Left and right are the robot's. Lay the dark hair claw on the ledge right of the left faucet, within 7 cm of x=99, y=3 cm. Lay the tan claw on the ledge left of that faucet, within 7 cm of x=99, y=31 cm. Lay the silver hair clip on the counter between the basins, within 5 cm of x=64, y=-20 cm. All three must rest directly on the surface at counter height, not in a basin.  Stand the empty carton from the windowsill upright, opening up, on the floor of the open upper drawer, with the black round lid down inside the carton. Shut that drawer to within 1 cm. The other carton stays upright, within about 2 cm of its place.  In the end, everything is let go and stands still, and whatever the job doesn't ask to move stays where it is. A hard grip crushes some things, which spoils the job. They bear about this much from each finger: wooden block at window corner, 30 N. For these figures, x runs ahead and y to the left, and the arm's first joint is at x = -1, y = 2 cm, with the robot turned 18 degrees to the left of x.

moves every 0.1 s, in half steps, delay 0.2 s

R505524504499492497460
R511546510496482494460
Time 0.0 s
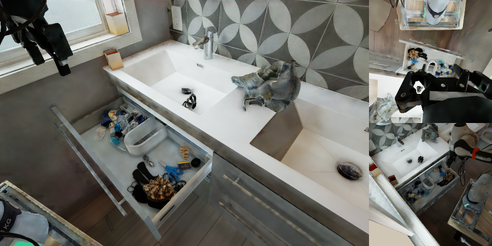C545 R424550343489599499412491547083e365484245

R516574517495472491460
R521590521496466489460
R521594521496466489467
R524594520495464491476
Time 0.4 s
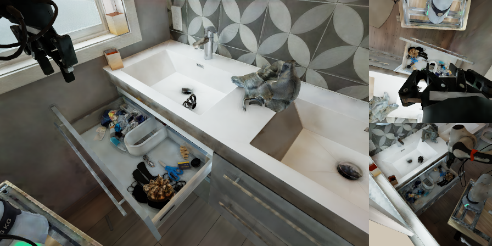C545 R426558344491600497408493538055e367483247

R524594520495462491484
R524590520497462492493
R525592521497462492500
R525594521496462494500
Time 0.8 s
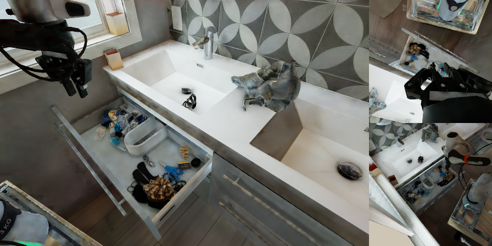C545 R429572347496600494402498522030e370480252

R525592521496464494500
R525592521496464494500
R524594523496462494500
R524592523495462496500
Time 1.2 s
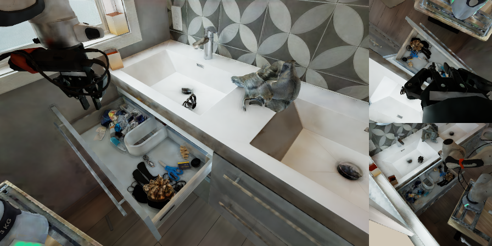C545 R432586350501600492400501504030e375477260

R524594523497462496500
R524594523497462496500
R524592523497464496500
R524594523496464498500
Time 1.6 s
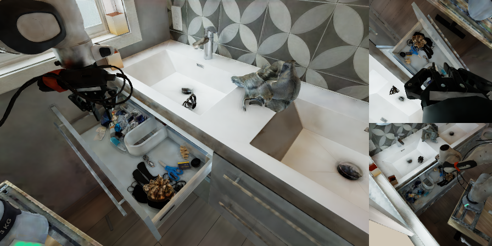C545 R435599353504599491401503486030e381475270

R526594524496464498500
R526594524496464498500
R528596525498462499500
R528596525497462501500
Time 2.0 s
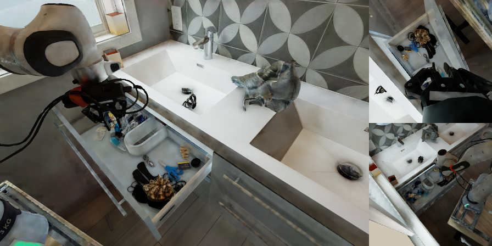C545 R437611356506599491404503471030e386475281

R530592526497464501500
R533594529499464502500
R533594534501464503500
R533594534501464503500
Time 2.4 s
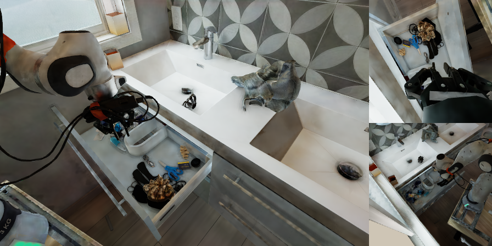C545 R439625358507599491411503455030e392477295

R534596532503472504500
R534598532503478504500
R534602530505482504500
R528576525503488504500
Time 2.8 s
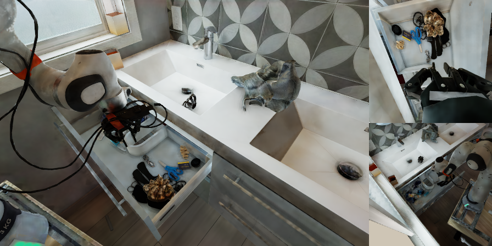C545 R442640361507600494420502440030e399483311

R526574524503492504500
R524568525505496504500
R524564525505498504500
R523560522505500504500
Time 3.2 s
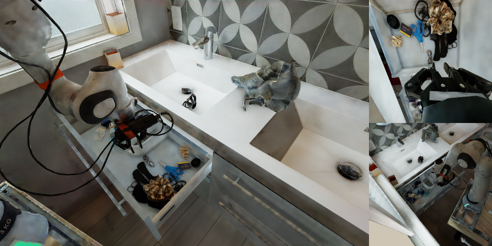C545 R445651363505600495423501436030e406490321

R522554519505500504500
R515538519
R514530518
R512524517505498503500
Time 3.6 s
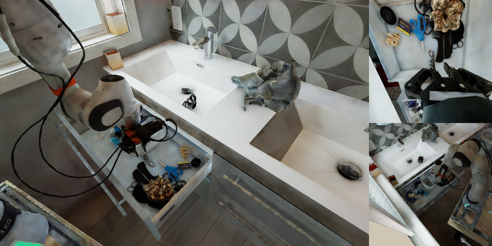C545 R447659365503600496423500436030e411495326

R510522516505498503500
R511522514507500503500
R513522511506500505500
R513522511505500504500
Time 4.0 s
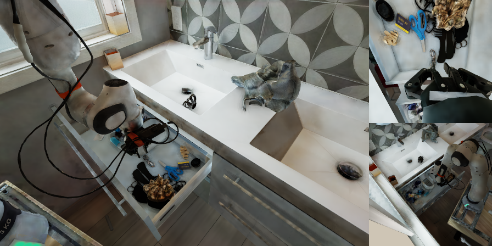C545 R447662366502600497423499436030e414498327

R513518511
R512514512
R507508512
R506504512
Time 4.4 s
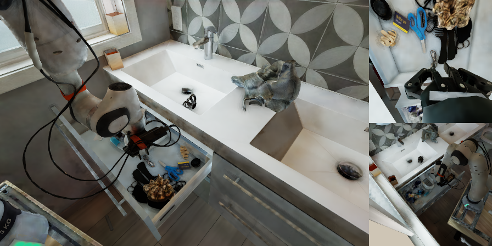C545 R448665366500600498423499436030e417500328

R506502512
R506500510
R505500507
R505502504
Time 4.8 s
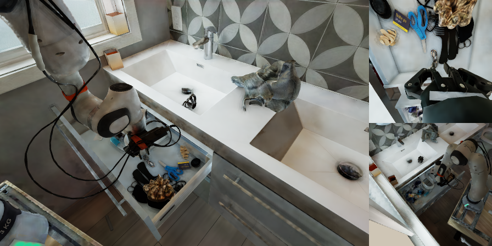C545 R448665367500600499423499436030e418501328

hold
hold
hold
hold
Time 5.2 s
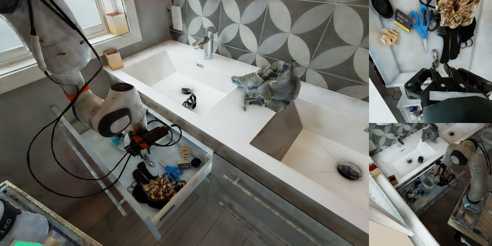C545 R449665367500600499423499436030e419501328

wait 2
R507514499502502501500
R512530499502504501500
R516544499
R516552499500506500500
R513544502
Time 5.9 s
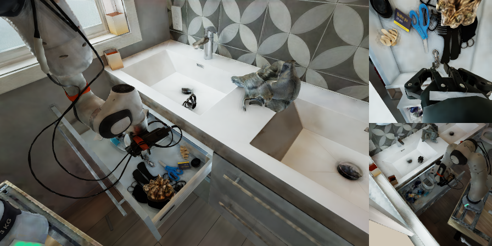C545 R450668367500600500423500437030e420503329

R507540503
R505534504
R505530504
R504524502
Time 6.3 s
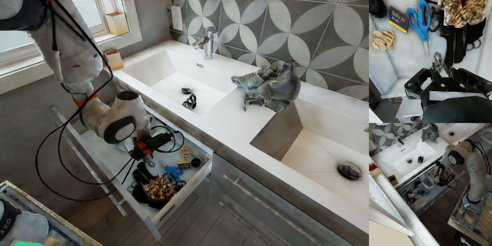C545 R451673367499600500422499438030e423508331

R504522502
R502520501
R502520501
R503520499
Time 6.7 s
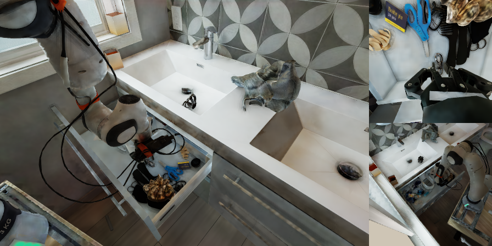C545 R451677367499600500422499438030e425511333

R503516499
R503510499
R500500500
hold
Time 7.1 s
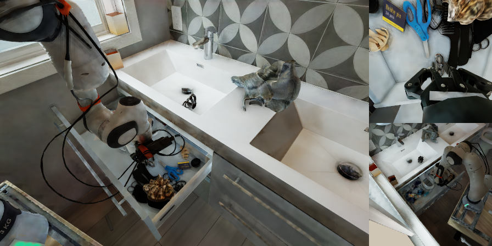C545 R451678367499600500422500438030e425512334

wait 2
R500500500500500500470
R500500500500500500470
R498500499500500500473
R497502496499500502481
R497502496499500502482
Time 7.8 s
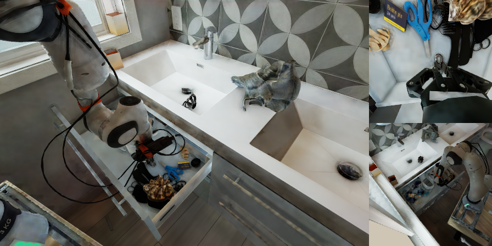C545 R451678368500600501422500438018e425512334

R497502496499500502482
R497502496499500502482
R497502496
R497502496
R497502496
R497502496
R497502496
R497502496
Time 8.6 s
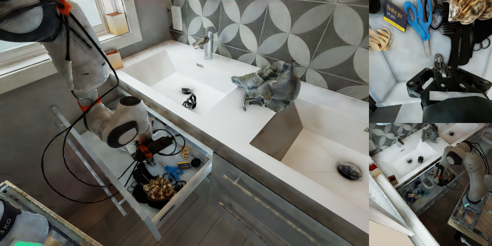C545 R451678368499600501421500438018e425511333

R497502496
R497502496
R497502496
R497502496
R497502496
R497502496
R496476489
R497450483
R497406474
R499364466501498503490
R506338465504510502490
R512328461504524502490
R517332460504536502490
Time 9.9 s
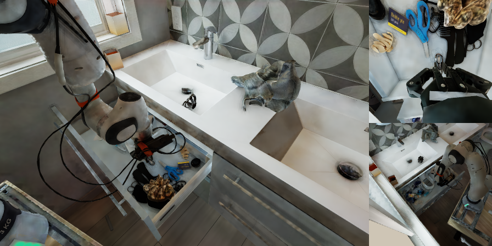C545 R452669366498600501420499440018e423504327

R517342464503544504490
R517348468503550504490
R518354473503552504490
R518356473501552503490
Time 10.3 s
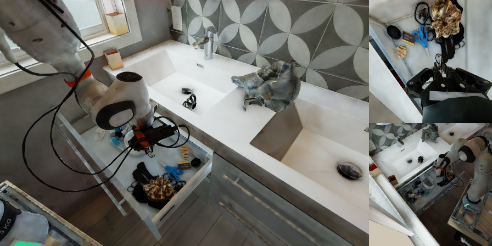C545 R457648362496600503411497455018e416490313

R519358474502552501490
R520358472500554500490
R522360473500554500490
R526366475500554500490
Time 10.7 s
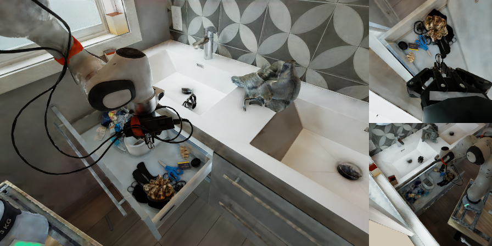C545 R462630360495600504402496479018e406482303

R533370478500554500490
R545384484498554499490
R559398488498554499490
R572420493496554498490
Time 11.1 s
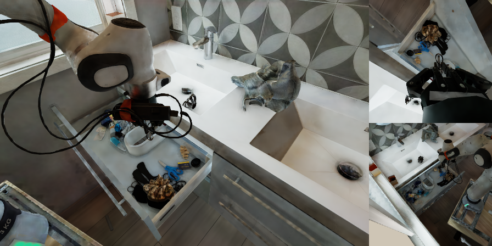C545 R466615357495600505400495501018e399478295

R584436496495554497490
R593454501493552497490
R601468507493552497490
R581484508495538497490
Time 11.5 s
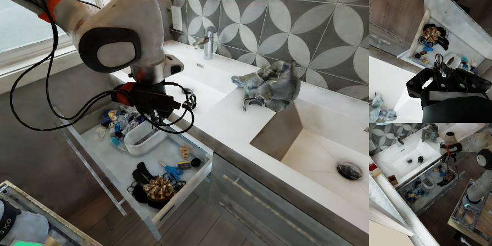C545 R475604356496600506404495527018e397477292

R586490510494538499490
R590492510494540499490
R580490510494534499490
R589488510492536498490
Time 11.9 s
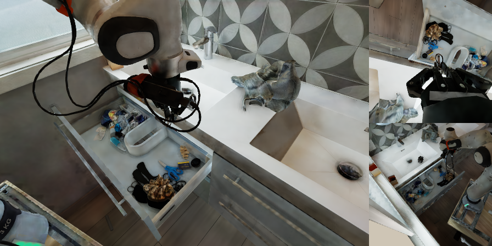C545 R488601356498600505413496549018e403479295

R593486509492540498490
R581486508493534497490
R589488510495536497490
R593488509495540497490
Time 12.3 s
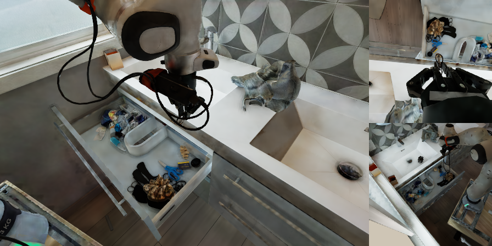C545 R499600357499600504422497563018e409482299

R578490509494534499490
R582492509494538499490
R586494510494542499490
R594502512495536497490
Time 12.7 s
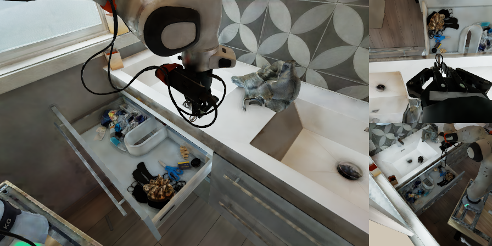C545 R508600358499600503433497574018e415485302

R602508514495528497490
R600524513496516498490
R593532514496510498490
R580534514498508499490
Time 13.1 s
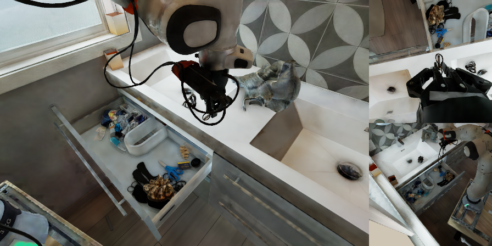C545 R521601359500600501445499584018e423491306

R565532513
R551526514
R538516514
R528512511
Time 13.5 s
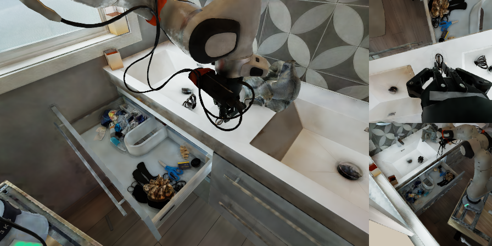C545 R530608359501600500447500585018e430497309

R519510511
R514510509
R512510508
R512510508
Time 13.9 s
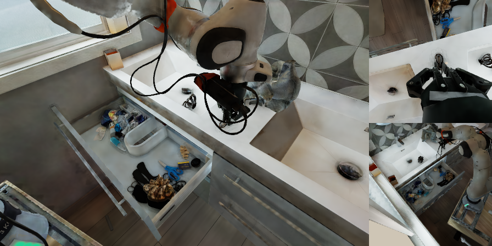C545 R532611359500600500448500585018e433501311

R512510508
R514506509
R514502509
R514502509
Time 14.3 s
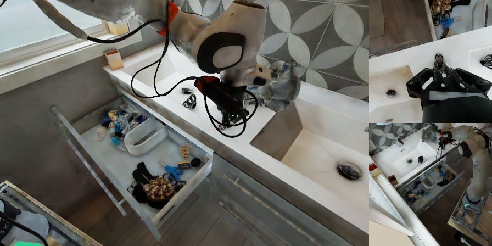C545 R532613359499600500448500585018e434502311

R514502509
R514502509
R514502509
R512502508
R509502504
R505502503
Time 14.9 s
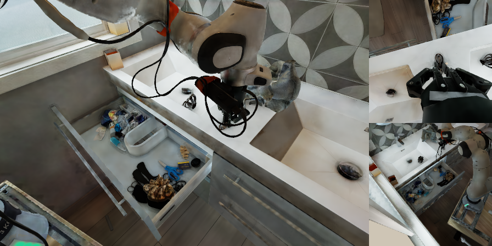C545 R533613360500600500448500585018e434502311

R504502502
hold
hold
hold
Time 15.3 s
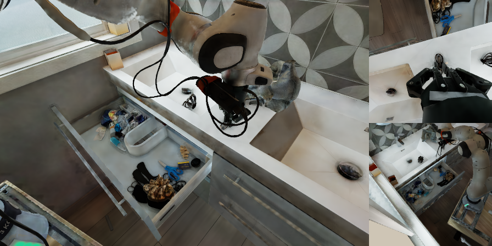C545 R534613360500600501448500585018e434502312

hold
hold
hold
R500502500500500500524
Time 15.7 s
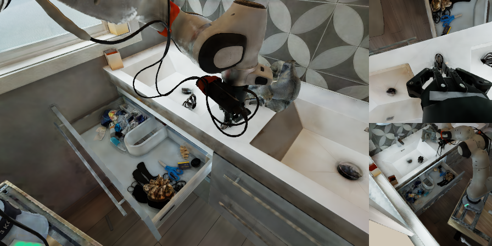C545 R534613360501600500448500585018e434502312

R500502500500500500524
R500502500500500500524
R497500501499498502516
R495500502499498502508
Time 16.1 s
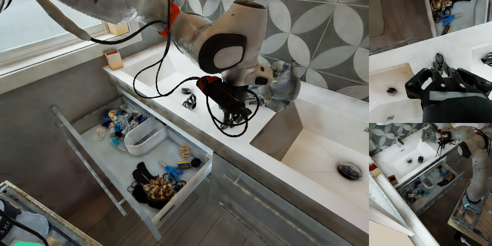C545 R534614360501600500448500586034e434502312

R495498502
R496496500
R496496500
R496496498
R496496498
R496496498
R496498498
R496498498
R496496498
hold
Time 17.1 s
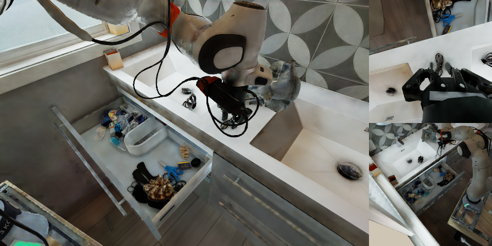C545 R534614360501600500448500585042e434503312

hold
hold
hold
hold
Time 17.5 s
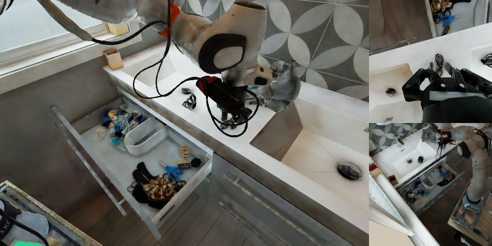C545 R534614361500600500447500585042e434502312

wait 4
R501470498
R502442496
R496410505500496500500
R490388511501492498500
R483408516501478498500
R478438523503464499500
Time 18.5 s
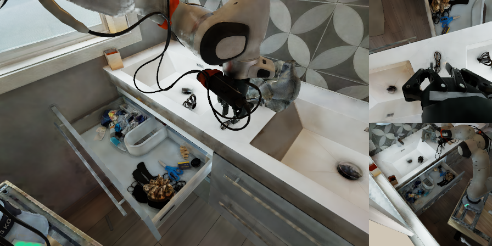C545 R534605362500600501446499584042e433501311

R473472529502454501500
R473496533502450501500
R475504534502448501540
R476504535503448499540
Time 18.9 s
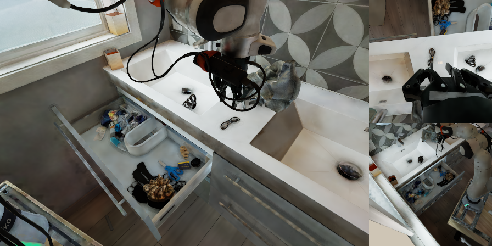C545 R530596367500600503431498572042e430498310

R476502535503448499538
R479500534503448499530
R479500534504448500522
R479500534504448500514
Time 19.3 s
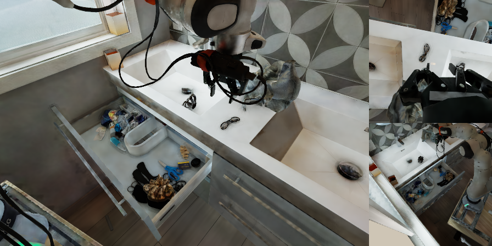C545 R526596374498600505414496551069e429498311

R480498537504448500506
R482498538504448500500
R484498539504448500500
R484500539504448500500
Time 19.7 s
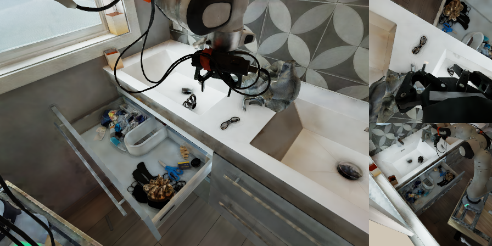C545 R522596380496600507404494526083e429498311

R485504540505448498500
R486506542505448498500
R486508542504448500500
R486506542504448500500
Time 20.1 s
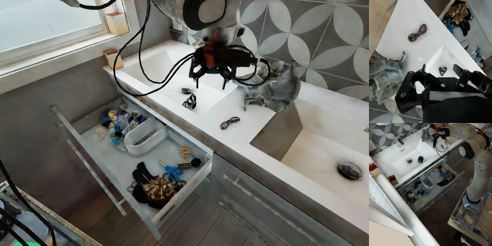C545 R518595386494599509400494499083e429498312

R488508543504448500500
R491510542504448500500
R493514543505448498500
R493516541505448498500
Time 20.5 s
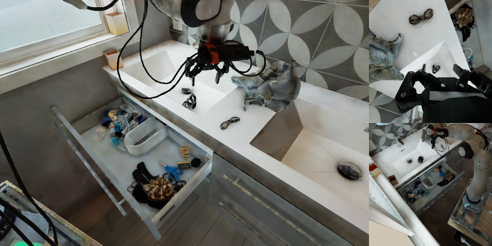C545 R513595393491599509404494473083e430500314

R493518541505448498500
R494520539504448500500
R492530549504448500500
R490538557504448500500
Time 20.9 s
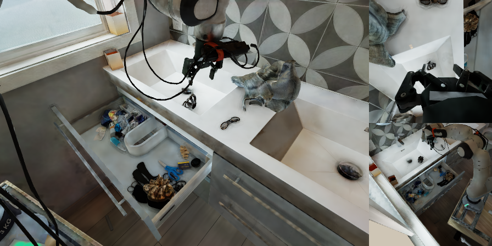C545 R511596398489599509413495451083e431502315

R488556565504448500500
R488568572505448498500
R491578573505448498500
R496580569505452498500
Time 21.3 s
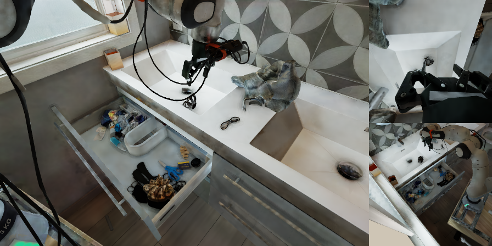C545 R507601405486599508429496430083e434507318

R502566556504462497500
R505558549504468497500
R506548543504472497500
R506540538504476497500
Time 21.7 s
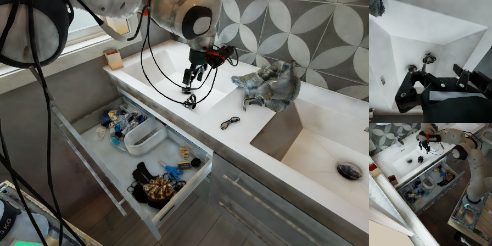C545 R504611413484598506447497415083e437515324

R504534533503480499500
R503530530501482498500
R504522524501488498500
R505520522501490498500
